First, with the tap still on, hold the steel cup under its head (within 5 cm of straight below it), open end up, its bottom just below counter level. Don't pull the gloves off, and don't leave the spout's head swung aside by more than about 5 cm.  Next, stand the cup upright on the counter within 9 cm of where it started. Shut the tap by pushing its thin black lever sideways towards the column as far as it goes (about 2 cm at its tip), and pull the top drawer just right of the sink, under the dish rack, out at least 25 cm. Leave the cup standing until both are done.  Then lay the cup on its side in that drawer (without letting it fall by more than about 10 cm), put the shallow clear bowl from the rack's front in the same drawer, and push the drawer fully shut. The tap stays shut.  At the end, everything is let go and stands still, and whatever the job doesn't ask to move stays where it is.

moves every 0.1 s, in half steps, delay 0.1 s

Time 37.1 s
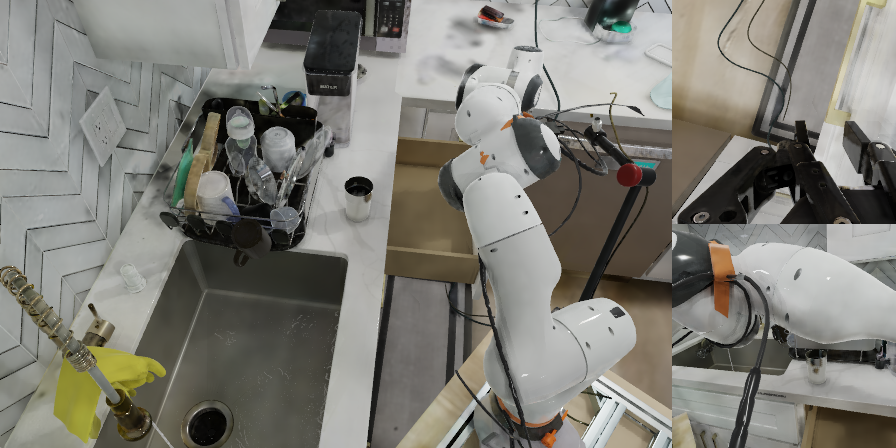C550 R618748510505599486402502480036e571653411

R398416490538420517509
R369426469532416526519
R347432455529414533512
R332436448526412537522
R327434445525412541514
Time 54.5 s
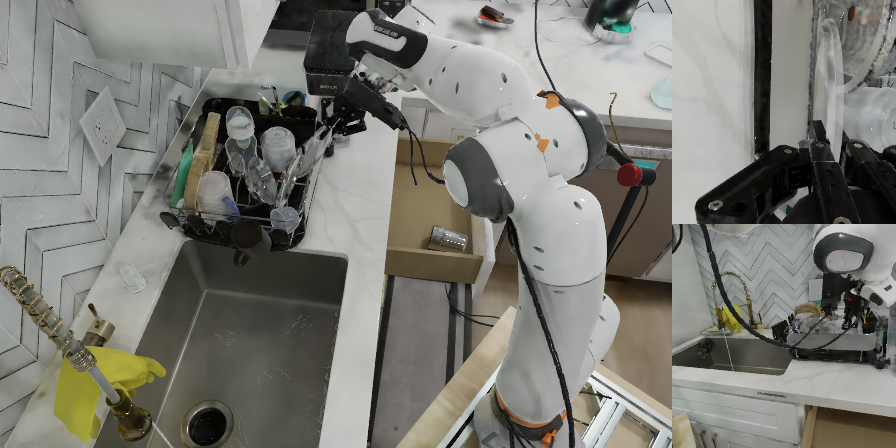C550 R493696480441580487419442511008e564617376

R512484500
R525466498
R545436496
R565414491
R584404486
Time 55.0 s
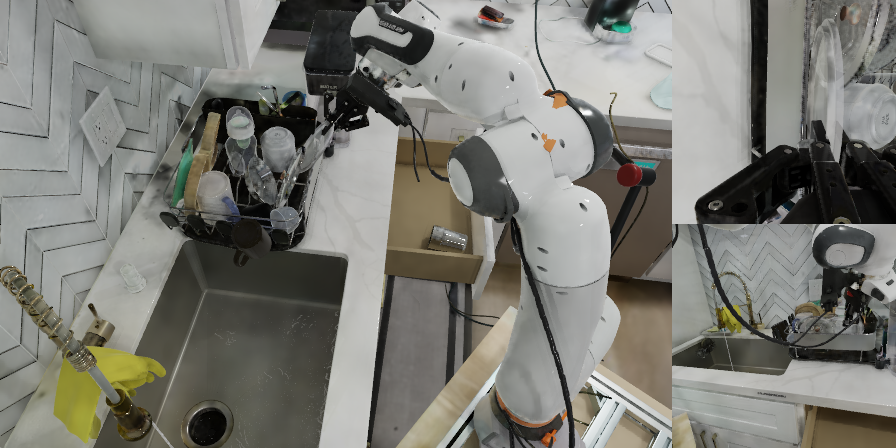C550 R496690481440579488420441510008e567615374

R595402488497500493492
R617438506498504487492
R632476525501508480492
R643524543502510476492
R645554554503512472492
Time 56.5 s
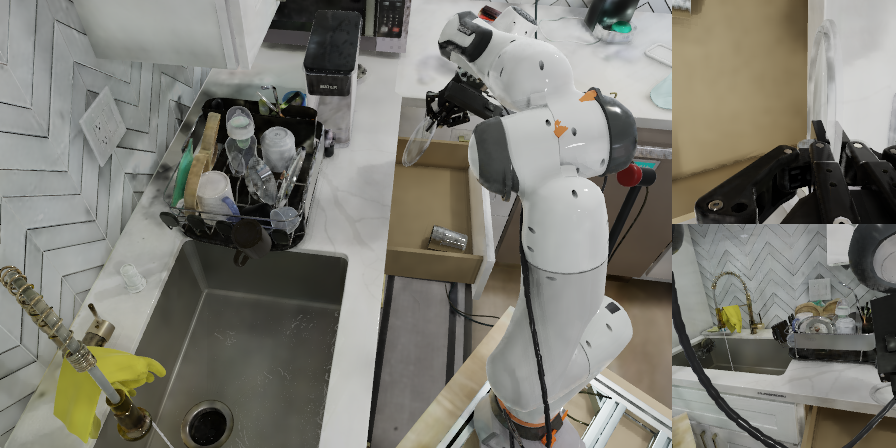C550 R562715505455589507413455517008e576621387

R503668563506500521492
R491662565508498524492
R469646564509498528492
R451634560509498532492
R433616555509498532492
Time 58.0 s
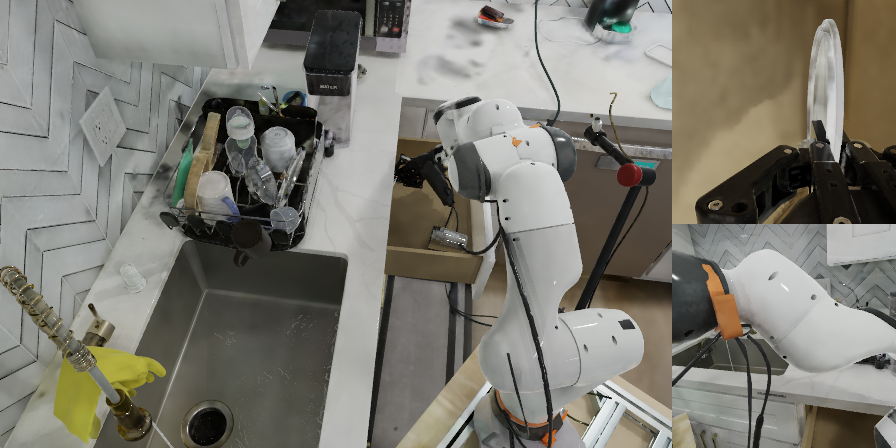C550 R539768517421559515443419512008e579655414

R498510514
R498510512502498502514
R496510510502498502509
R497510508500498502509
R497510504
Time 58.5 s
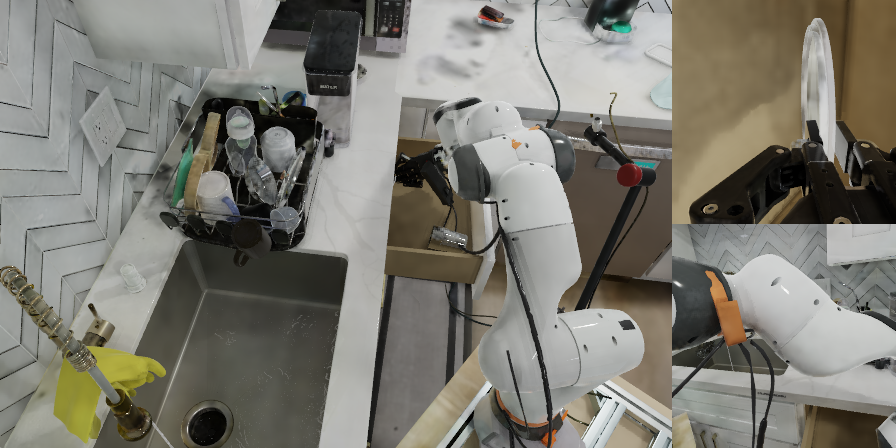C550 R538769519420558516443418511017e579657414

R502514502500498500508
R504516501499498496508
R504520501499500494514
R504524499497500491508
R504526499497500491514
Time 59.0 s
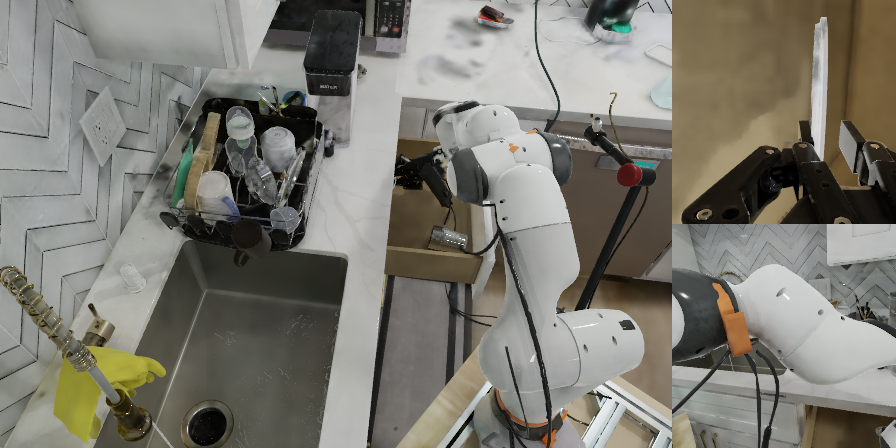C550 R538772519420558515443418511034e579660416

R506530499498500489508
R506530499498500487513
R508530499498500486507
R506524499498500486505
R504516499498500487500
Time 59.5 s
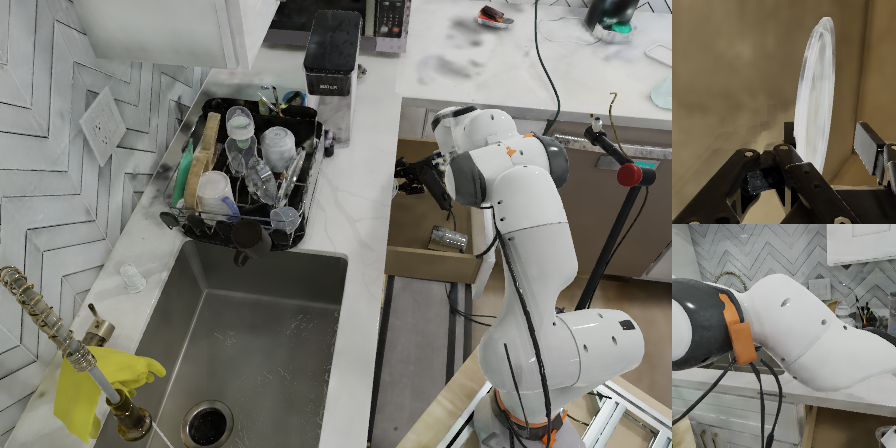C550 R539776519420559515442419512049e579663416

R504510499498500487500
R507508497498500487500
R507508497498500489500
R507508497498500489500
R505506495497500491500
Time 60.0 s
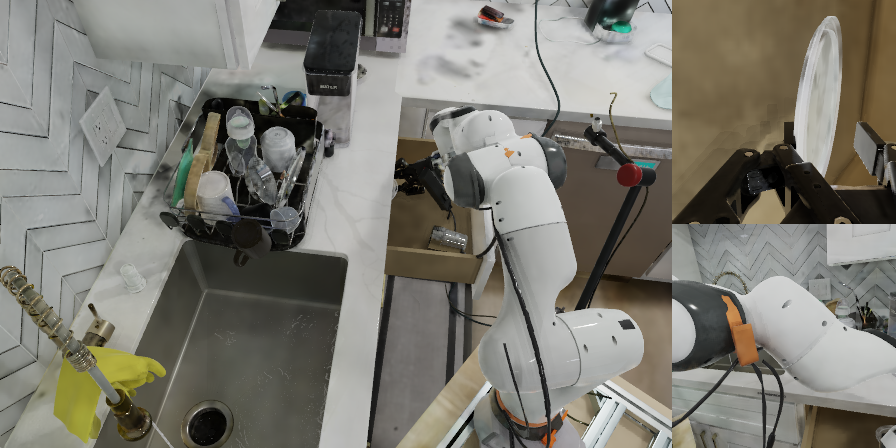C550 R539777519422561515440420511049e578663416

R503502496497500493500
R501500496
R501496496
R500494498
R502494498
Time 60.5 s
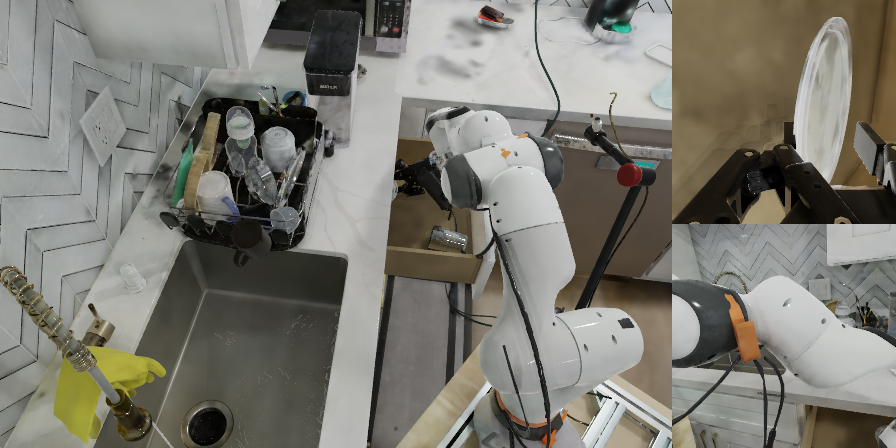C550 R539778519424563514438423512049e577663416

R502494498
R500494498
R500496498
R501496496
R501498496
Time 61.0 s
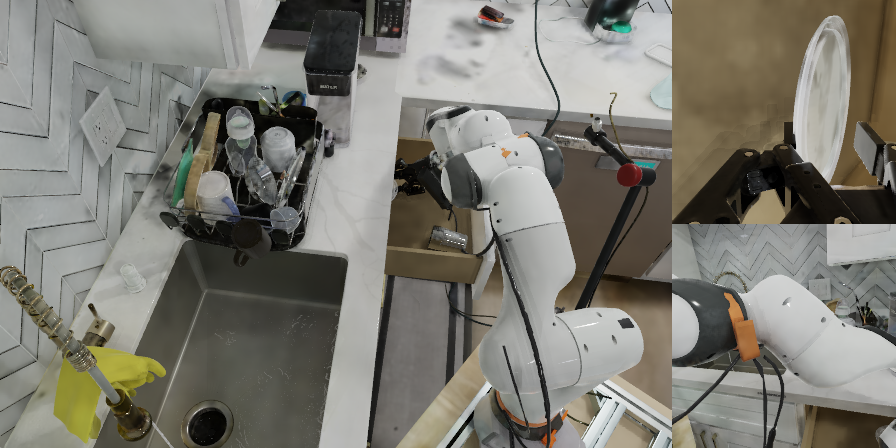C550 R539777519424563514438423512049e577663416

R501498496
R501500496
R517500493497498491500
R534500492497496481500
R552496491495496471500
R561494490496494465500
R566474483495494459500
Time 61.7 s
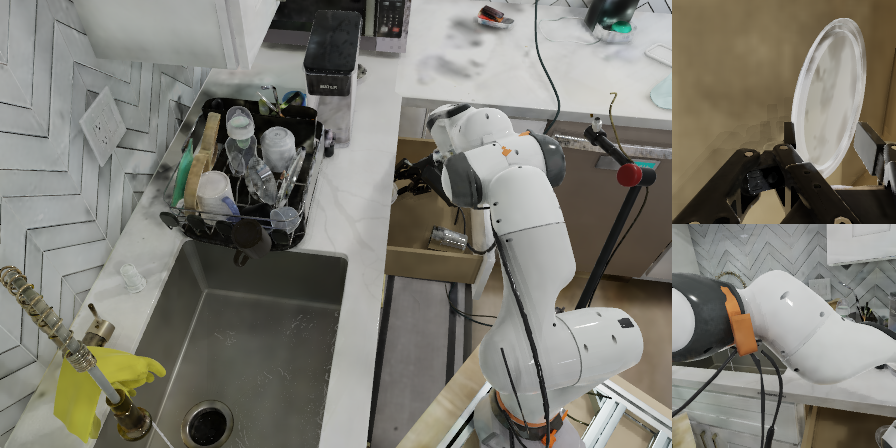C550 R547777518431572510429430512049e576659415

R569456476494496452500
R573424466495498448490
R572398458497500447490
R574382450497502447487
R575376444499502449494
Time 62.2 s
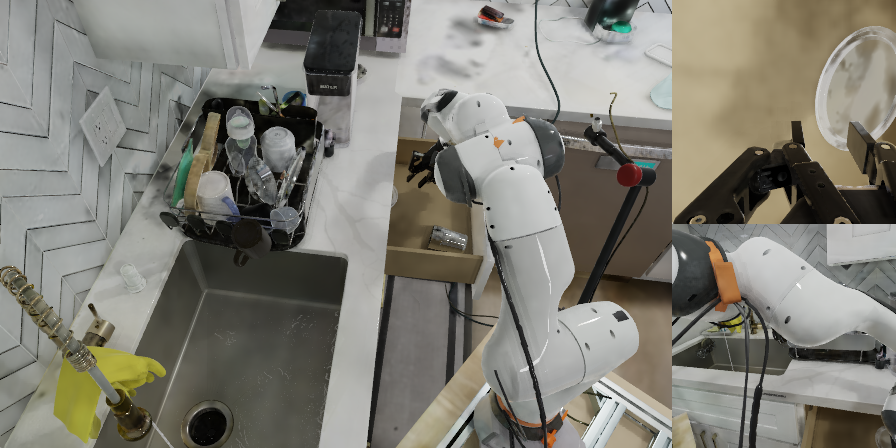C550 R562764514459591506410458512038e570647408

R586386440499502449488
R596398440499502449492
R614424439498502451486
R626442443500502451492
R637466449500500455486
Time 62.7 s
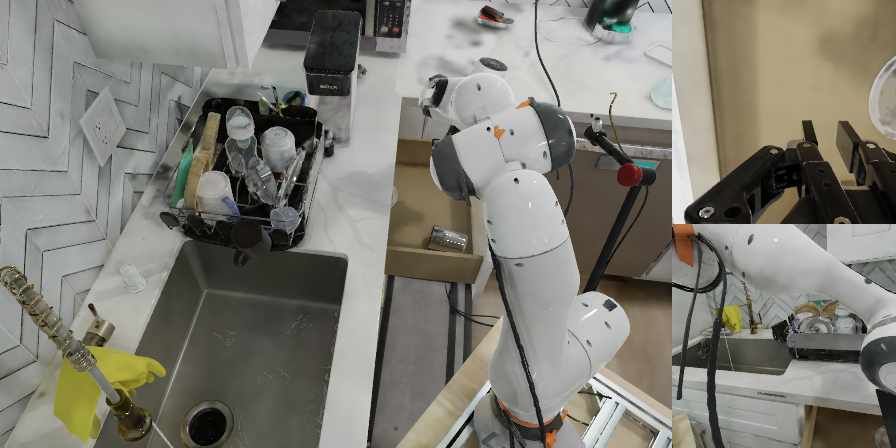C550 R584745504492600504401492513017e565632396

R642482454501500458492
R639500459501498462486
R634510465502498464492
R589546479503498482493
R547578496507498497500
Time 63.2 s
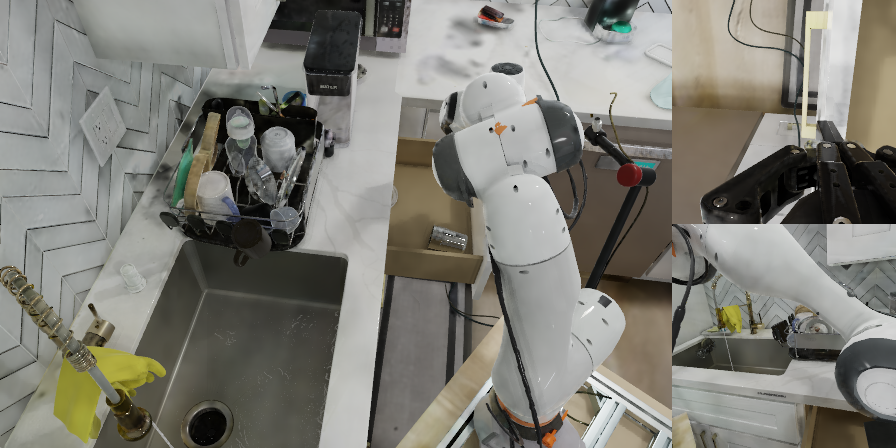C550 R612746494516599502402515515001e565629393

R504578511508494514500
R479568525510494526500
R476538530508494524500
R484512534507494516500
R488498534508494510500
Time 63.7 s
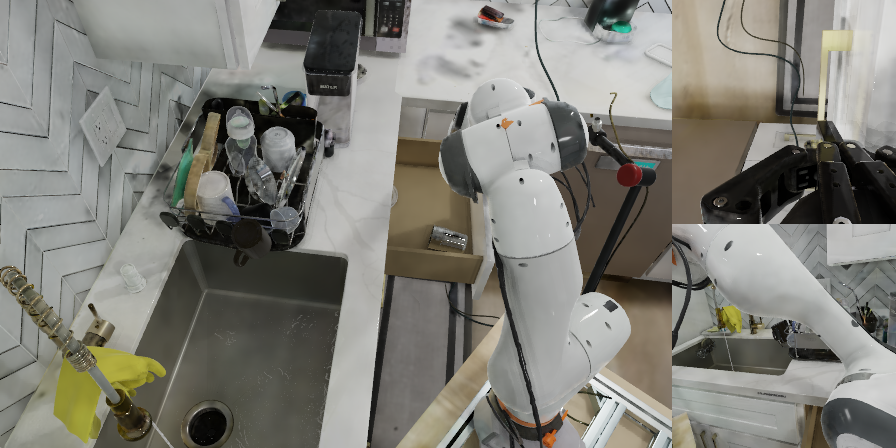C550 R613758491507600502401507516000e568631396

R486492536507494505500
R486492534507494505500
R486492534507494505500
R491494527506496503500
R499498518
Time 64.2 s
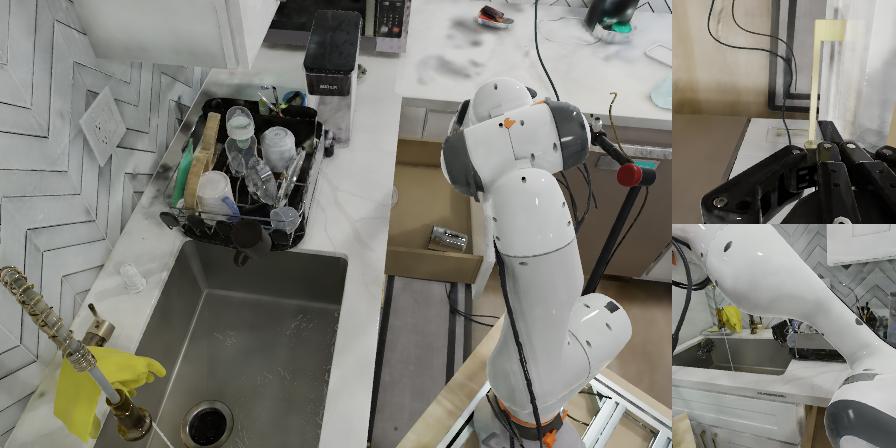C550 R611757494505600505401504514000e569631397

R500502510
R499506506
R500506502
R500506502
R500506502
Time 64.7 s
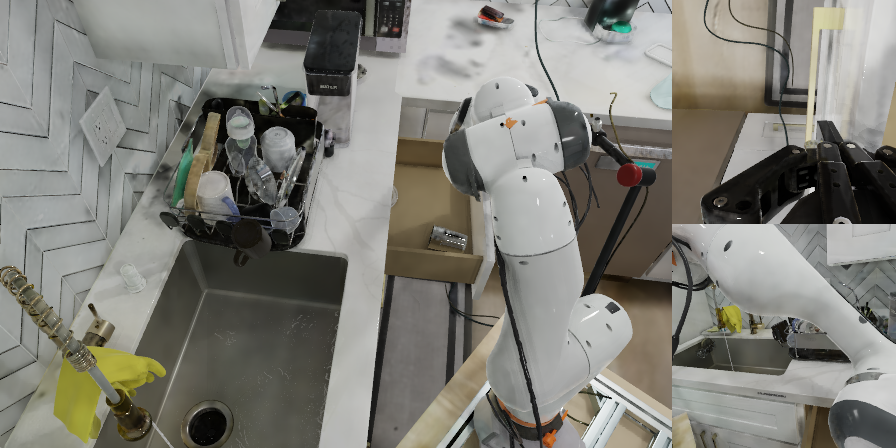C550 R611757495504600506401503513000e570631397

R500504500
hold
hold
hold
R482500501500500510500
R465502504503500519500
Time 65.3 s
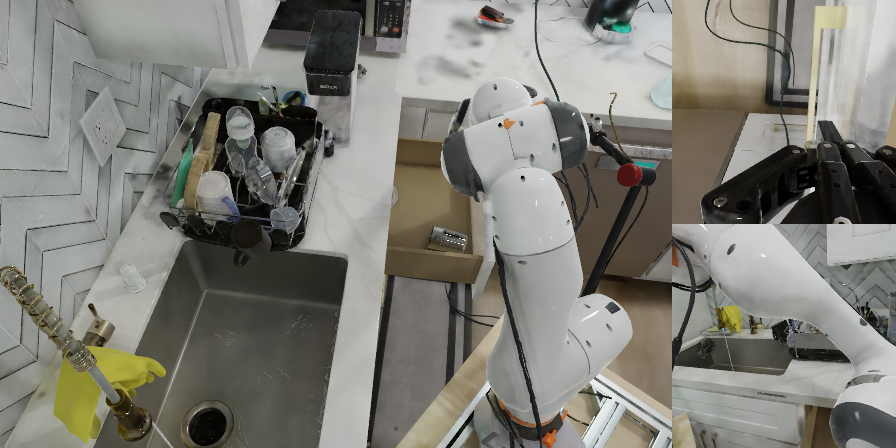C550 R611758495504600506401503513000e570632398

R442506506503500529500
R422506507504500537500
R397504506502498545500
R379504505501496553500
R363504506499496555500
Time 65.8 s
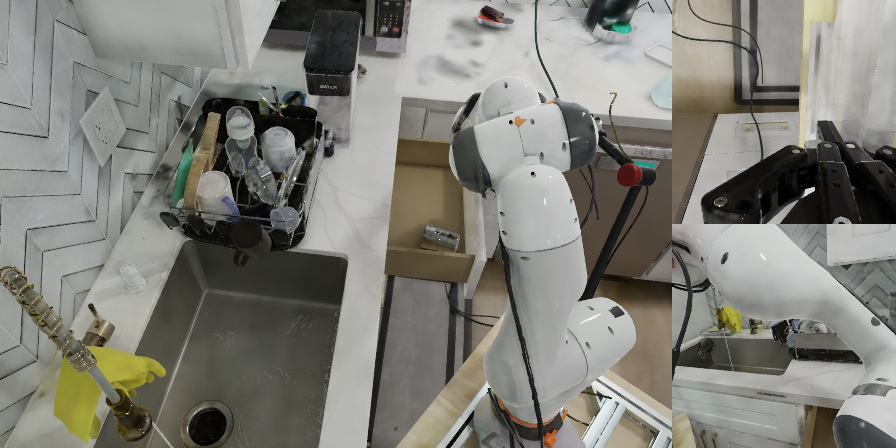C550 R602761498485598510402484514000e574632399

R355504507498494557500
R346500508499494555500
R344500509499494555500
R342500509499494553500
R342498507499494551500
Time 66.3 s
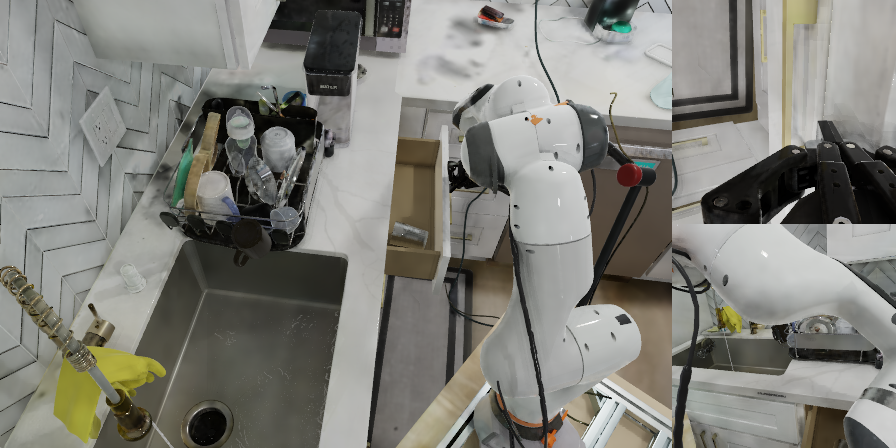C550 R578762501454588512413453512000e579634402

R344498507499492551500
R346498508498492548500
R359498508498492544500
R369500507497494538500
R396500504497494528500
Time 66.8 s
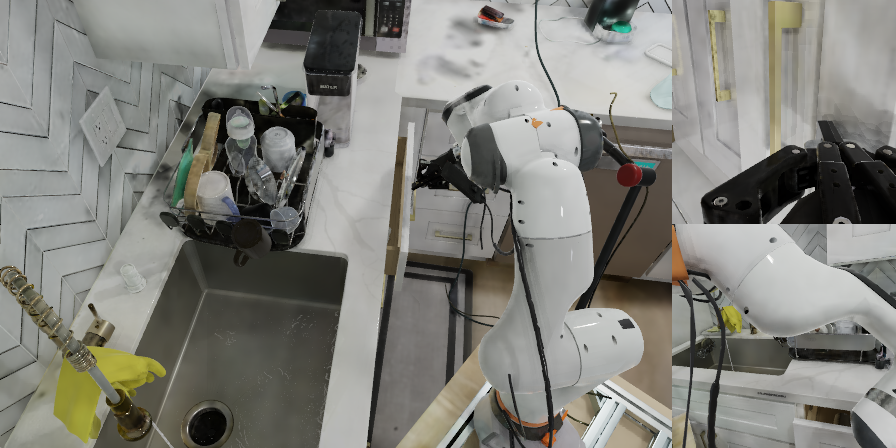C550 R552762504432572512429431510000e580639405

R421498500497496518500
R441498498498496510500
R454498496497496506500
R470500495
R479502494
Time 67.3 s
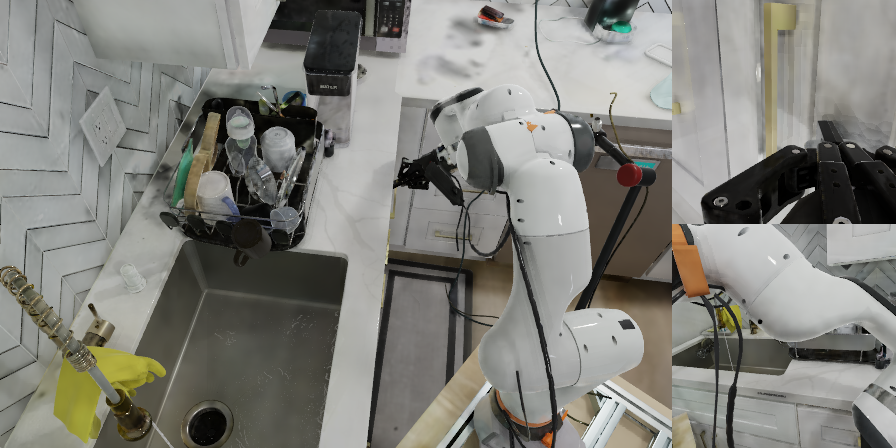C550 R542762506427567511433426509000e579641407

R479502494
R479502494
R479502494
R479502494
R479502494
R479502494
R479502494
R479502494
R479502494
R479502494
R479502494
R499496492498498502514
R518490489498498502508
R544480483496498501521
R565470477496496499512
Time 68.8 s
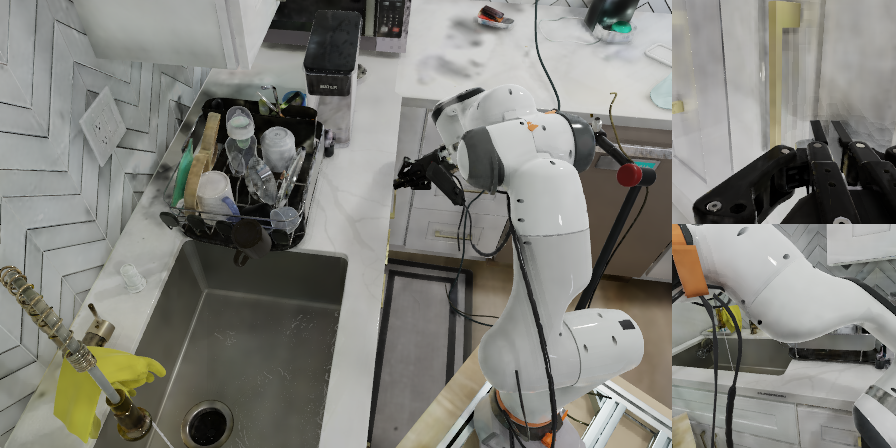C550 R543762506427567512433426509010e580641407

R574464470495496493531
R574458462494496489522
R561456456493496484537
R552456448491496482532
R547458443489496480540
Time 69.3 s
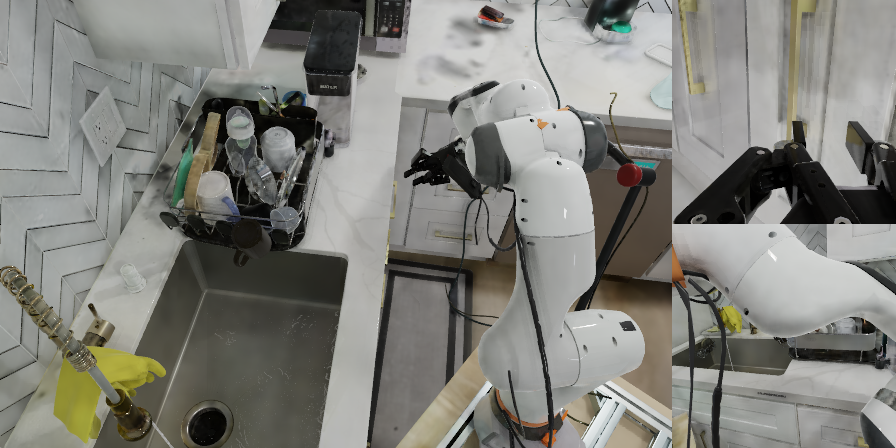C550 R555755507430570513430429508045e582637404

R547460443487498480533
R540468446487500480534
R535474449489500482526
R526484454490500486517
R519494459490502488509
